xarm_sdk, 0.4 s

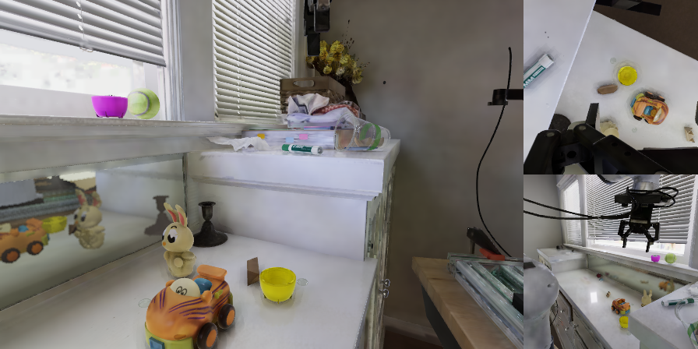R 110 352 399, -11 -4 -99, -98 -18 12, 88. Camera -380 333 267, 96 22 -16, 22 -98 0
arm.set_servo_cartesian([110.2, 352.5, 399.3, 173.2, -1.4, -79.6])
arm.set_gripper_position(848)

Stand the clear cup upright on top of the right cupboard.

arm.set_servo_cartesian([166.0, 320.9, 397.7, 174.8, -5.5, -76.0])
